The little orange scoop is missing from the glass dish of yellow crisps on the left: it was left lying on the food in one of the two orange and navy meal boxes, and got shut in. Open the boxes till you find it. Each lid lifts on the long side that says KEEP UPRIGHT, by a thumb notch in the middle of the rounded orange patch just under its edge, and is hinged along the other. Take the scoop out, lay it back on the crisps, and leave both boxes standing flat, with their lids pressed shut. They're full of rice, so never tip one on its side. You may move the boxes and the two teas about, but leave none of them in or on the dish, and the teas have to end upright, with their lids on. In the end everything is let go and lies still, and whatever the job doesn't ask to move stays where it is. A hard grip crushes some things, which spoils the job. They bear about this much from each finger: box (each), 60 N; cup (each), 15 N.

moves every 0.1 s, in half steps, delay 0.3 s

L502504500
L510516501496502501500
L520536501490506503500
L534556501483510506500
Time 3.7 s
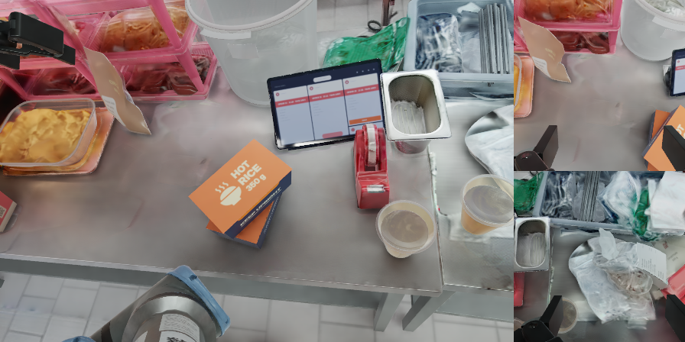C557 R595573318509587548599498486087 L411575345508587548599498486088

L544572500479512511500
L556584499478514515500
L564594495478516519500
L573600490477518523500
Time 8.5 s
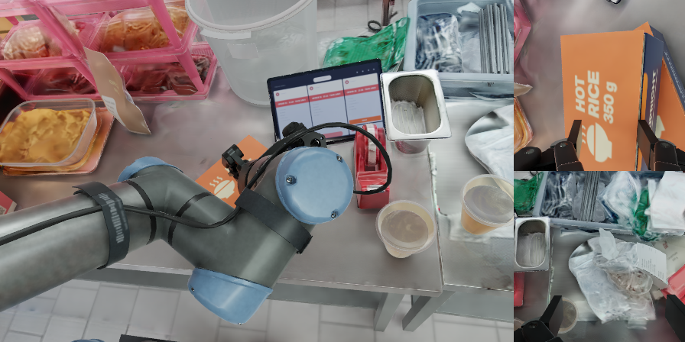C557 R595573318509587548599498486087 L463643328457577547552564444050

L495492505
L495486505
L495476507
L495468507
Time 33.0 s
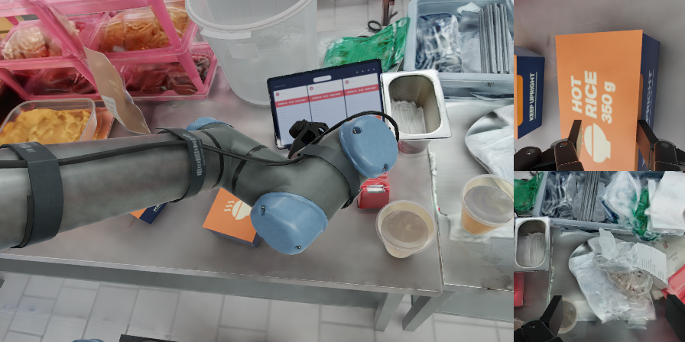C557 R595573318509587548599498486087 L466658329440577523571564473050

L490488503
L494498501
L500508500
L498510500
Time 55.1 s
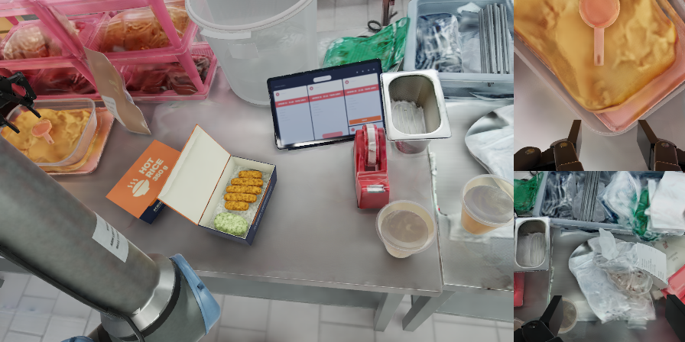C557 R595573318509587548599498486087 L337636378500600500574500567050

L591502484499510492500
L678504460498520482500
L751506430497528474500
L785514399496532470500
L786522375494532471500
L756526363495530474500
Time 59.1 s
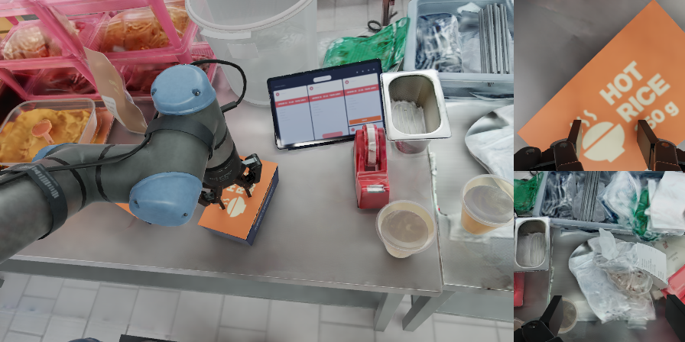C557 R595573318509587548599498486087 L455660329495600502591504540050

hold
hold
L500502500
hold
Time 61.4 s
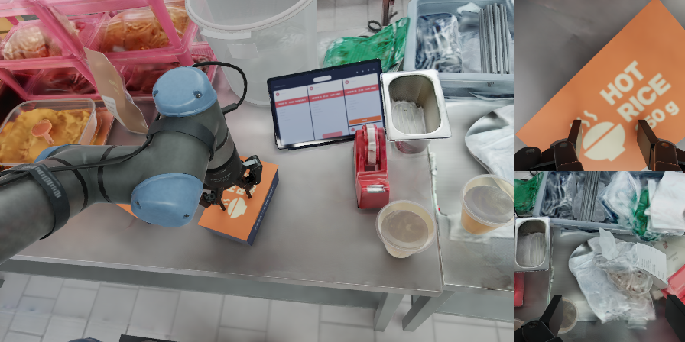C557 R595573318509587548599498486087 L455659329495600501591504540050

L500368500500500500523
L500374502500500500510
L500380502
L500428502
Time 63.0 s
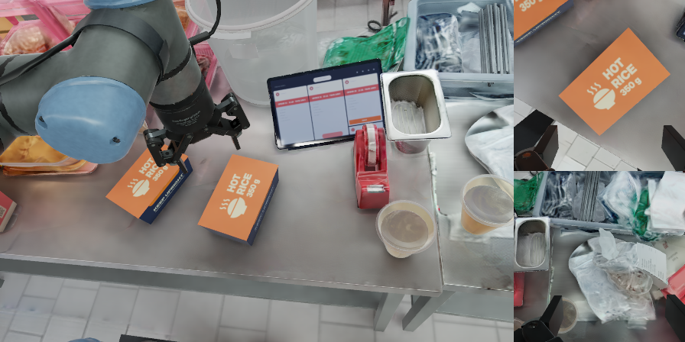C557 R595573318509587548599498486087 L455623329495600502591504540087

hold
hold
hold
hold
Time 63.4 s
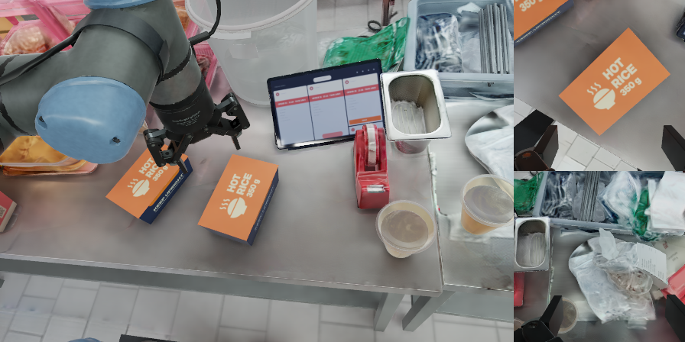C557 R595573318509587548599498486087 L455623329495600502591504540087

done
